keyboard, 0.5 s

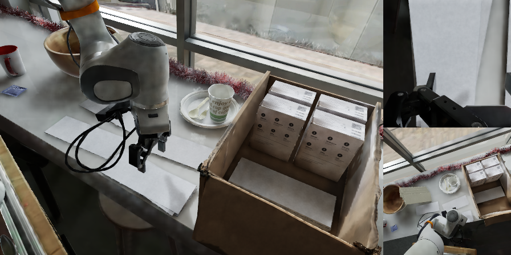R -96 553 465, -5 100 -5, 49 7 87, 87. Camera 603, 2 68 74, 100 -2 0

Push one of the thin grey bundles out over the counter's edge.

> f3 s1
